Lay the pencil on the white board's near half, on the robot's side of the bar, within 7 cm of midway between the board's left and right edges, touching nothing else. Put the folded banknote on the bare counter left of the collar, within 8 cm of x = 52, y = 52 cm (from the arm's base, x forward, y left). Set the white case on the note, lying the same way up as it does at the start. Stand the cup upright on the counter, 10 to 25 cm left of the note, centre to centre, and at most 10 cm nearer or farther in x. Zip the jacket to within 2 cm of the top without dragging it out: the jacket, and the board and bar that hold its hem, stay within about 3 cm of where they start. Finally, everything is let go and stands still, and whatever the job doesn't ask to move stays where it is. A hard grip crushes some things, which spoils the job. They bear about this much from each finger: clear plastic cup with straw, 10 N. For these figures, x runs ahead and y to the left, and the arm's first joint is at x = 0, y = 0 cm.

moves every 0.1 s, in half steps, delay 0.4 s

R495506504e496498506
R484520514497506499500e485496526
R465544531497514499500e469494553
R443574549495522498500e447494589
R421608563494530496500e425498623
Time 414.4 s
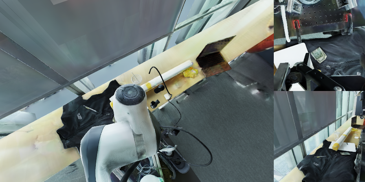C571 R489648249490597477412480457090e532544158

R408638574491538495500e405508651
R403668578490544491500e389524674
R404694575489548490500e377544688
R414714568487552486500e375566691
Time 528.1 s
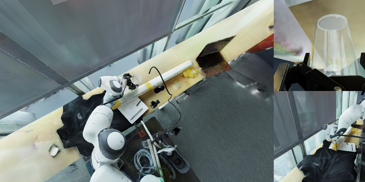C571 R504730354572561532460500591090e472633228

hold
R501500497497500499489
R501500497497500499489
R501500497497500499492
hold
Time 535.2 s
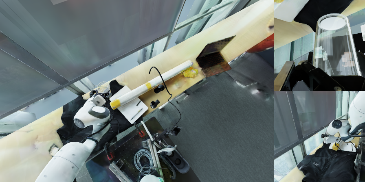C571 R440706324514562577402499518079e447606186

R463468451501486497500
R458468449501484497500
R451466443499482498500
R465468454501486497500
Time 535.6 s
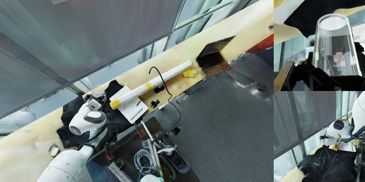C571 R431705317507562578400499510079e445606179

R464468453501486497500
R458466451501484497500
R450466446501482497500
R464468457501486497500
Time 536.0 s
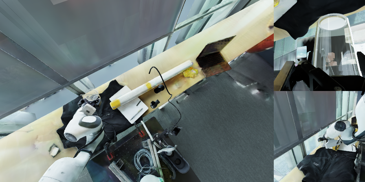C571 R420705308499562579400499500079e445605172

R462468453501486497500
R459468452500484496500
R451466448501482497500
R464468457501484497500
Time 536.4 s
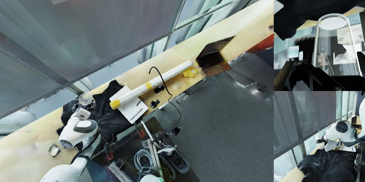C571 R411704301494562578400499493079e445604167

R459468457501484497500
R456468454501482497500
R447468449501480497500
R458468460501484497500
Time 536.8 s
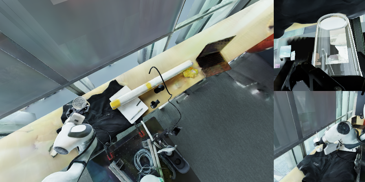C571 R402703294487562577401499484079e445604163

R454470459501482497500
R448470457502480499500
R438470453502476499500
R451474463504480498500
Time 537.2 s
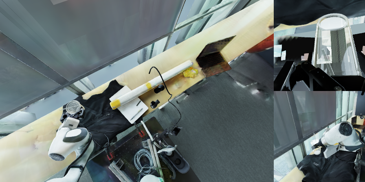C571 R393702286480562576403499475079e445603159

R448476462503480497500
R444476457503478497500e508480492
R432478451502474499500
R446478463502480499500
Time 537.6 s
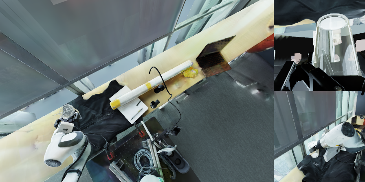C571 R383701277471562573407499464079e446602155

R445480461502480499500
R442478458503478501500
R434480450503474501500
R448482462503480501500
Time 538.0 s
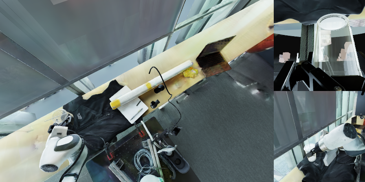C571 R374701269463563569412500453079e446602154

R447484460502482499500e504486505
R442486458502482499500e503486503
R432486451502482499500
R447486464503488501500
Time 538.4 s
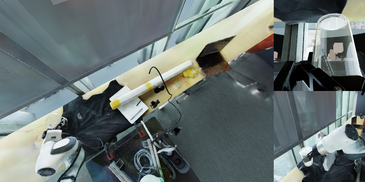C571 R366700263456562565417499444079e446602153

R446488467503488501500
R444492463503488501500
R437496456502486499500
R449496468504490498500
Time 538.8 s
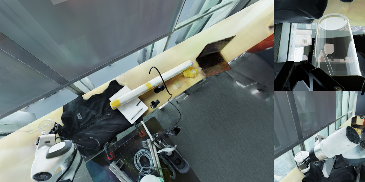C571 R356701254450563560423500436079e446602153

R447502469504490498500
R444508468505488498500
R437516462505486496500
R449516474507488495500
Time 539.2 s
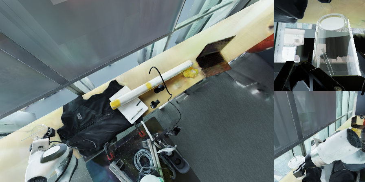C571 R348701245445562555428498430079e446602152

R448522472507486495500
R447528469507482495500
R439534461507478497500
R451528474507482497500
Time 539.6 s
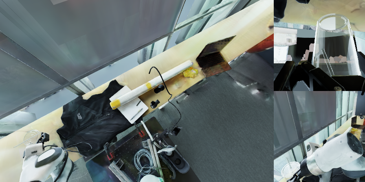C571 R339702237440562550434497425079e446604152

R448530471505480498500
R444532463505478498500
R437534456506474499500
R446528467506478499500
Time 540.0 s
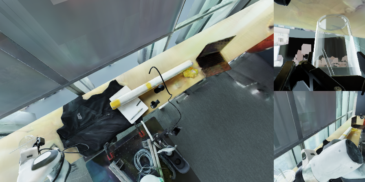C571 R331705229436563545441498420079e445607153

R449532468506472499500e491540548
R449534468504466500500
R446540467505470502500
R447542473505480502500
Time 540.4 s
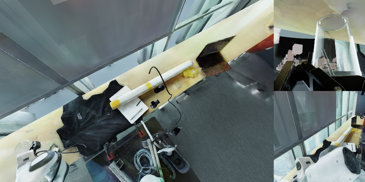C571 R323710220432563538450498413079e443612157

R449544474505486502500
R460542474504490500500
R468542481506492499500
R473540492507494497500
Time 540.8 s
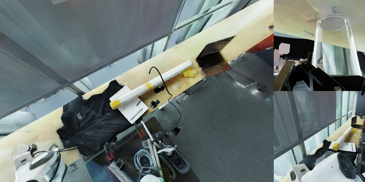C571 R316714214428563529462498408079e442616163

R478538499507496497500
R481536502507498497500
R484534503507498495500
R486534502507498495500
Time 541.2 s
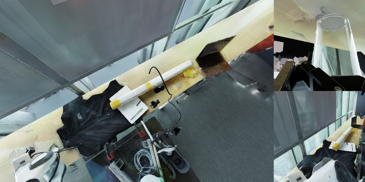C571 R312717209425562525466497406079e442622165

R487532501507498495500
R487532501507498495500
R491530504507498495500
R495526504507498495500
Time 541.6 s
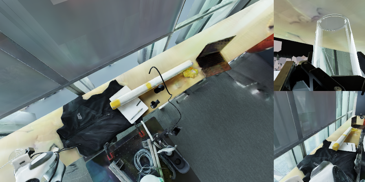C571 R309720207425561524467497406079e442626167

R499524507507500495500
R501522508507500495500
R501522508507500495500
R502520510507500495500
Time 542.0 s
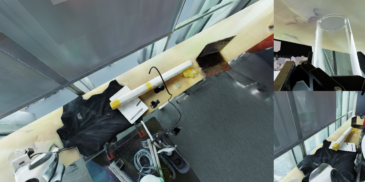C571 R307721207424561523468497405079e442628168

R501518508505500496500
R501512506
R499506503
hold
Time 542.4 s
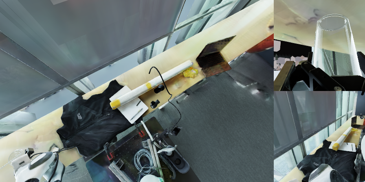C571 R307722207425562524468498405079e442629168

hold
hold
hold
hold
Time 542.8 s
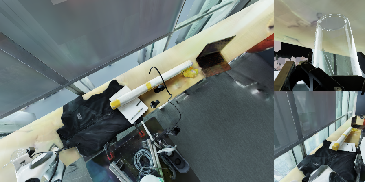C571 R307724208426562525469500405079e442630169

hold
R503506501
R503516501
R503522501
R500524500
R498520501
R496518500
R496518500
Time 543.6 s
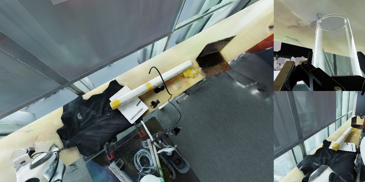C571 R308725208426563525469501405079e442631169

R496516500
R496512500
R496506502
R496504502
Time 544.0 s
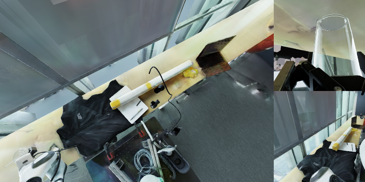C571 R308728208426563525469501405079e442634169

R498504501
R498504501501500502511
R498504501501500502511
R499502503501500502508
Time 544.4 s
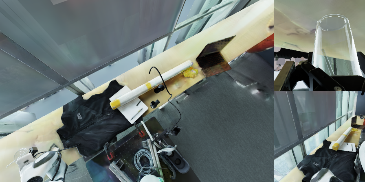C571 R308730207426563525469500405079e443635170

R498500501
hold
R499496498
R499496498
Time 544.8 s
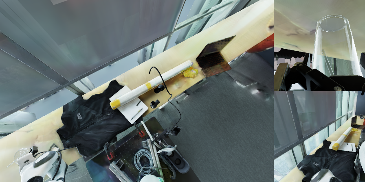C571 R308730208426562525468500405090e443636170

hold
hold
hold
hold
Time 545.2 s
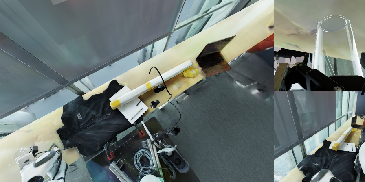C571 R307730208426562525468500405090e443637170

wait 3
R531492491498500495500
R559486480495500489500
R593474472495502483500
R619462467492502477500
R633452479491504474500
R640448491489508470500
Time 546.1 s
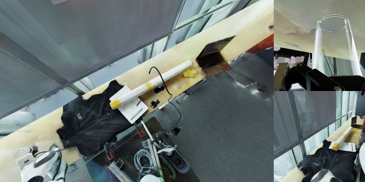C571 R308730207425562524469500405090e443635169

R641448512481518467500
R635448523475528463500
R636444540471534460500
R634434550471536458500
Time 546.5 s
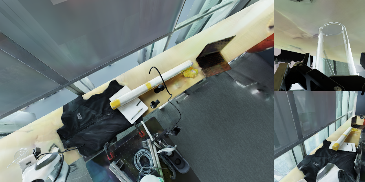C571 R320726207431568525468502405090e443620165

R636426556473536459500
R639424557473534459500e591350593
R645432556476530460500
R651444554474530461500
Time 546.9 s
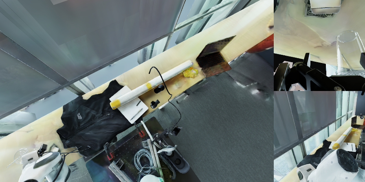C571 R335721216447580527451497413090e447600173

R654460552475526463460
R655470554477522467460
R654480557479510472460
R652488557481502478460
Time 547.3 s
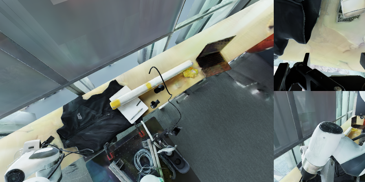C571 R352712231467591525434497425090e457584187

R650496556482496479460
R649500554483494481464
R645506552484492483473e562464536
R643508551485492485482e557470534
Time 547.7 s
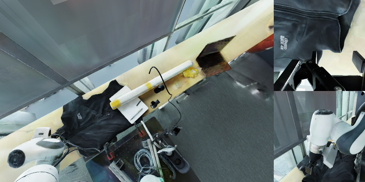C571 R370711243481596520427499432063e465577195

R639510548485492487492
R637512549487492486500
R636512549485492487500
R634512550485492485500
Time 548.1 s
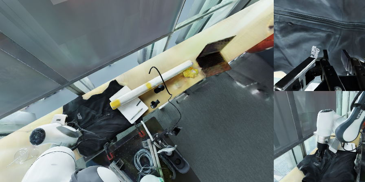C571 R394715258489599512427500432022e474574205

R618514544484492488500
R602516538484492489500
R585528530488492492500
R575538526491494495500
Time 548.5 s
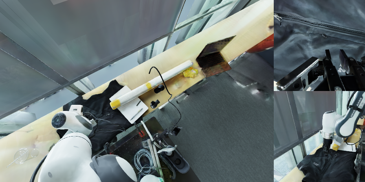C571 R412719269495600507428501431022e479574211

R563546523494494496500
R554550524496494500500
R530534518
R510518513e498514510
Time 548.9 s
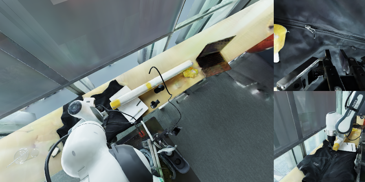C571 R429723278499600502429501430022e485575217

R494504507e494506501
R486496502
R483492501
R485494500
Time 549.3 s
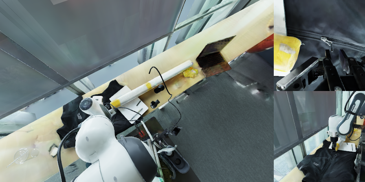C571 R440731281501600499429500429022e488578222

R489494500
R496496500
hold
hold
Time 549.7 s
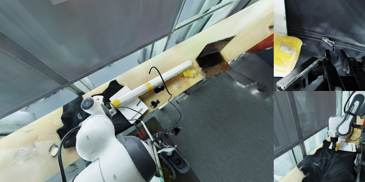C571 R438731281500600499430500428022e487579222

hold
hold
hold
hold
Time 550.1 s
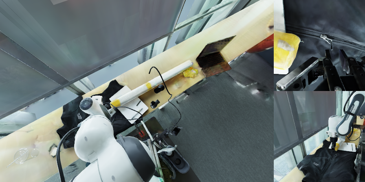C571 R438730281500600500431500428022e487579222

R499512498
R497528499
R497540499
R497550499
R496554502
R495554504
R494542507
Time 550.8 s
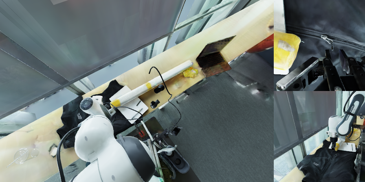C571 R438731281500600500431500428022e487579222

R493528510
R493518510
R494510507
R496508506501502497478
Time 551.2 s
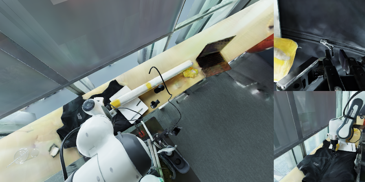C571 R438738280500600499431499428022e485583224

R497508503501502497478
R496508502499502498482
R498508501499502498491
R500506500
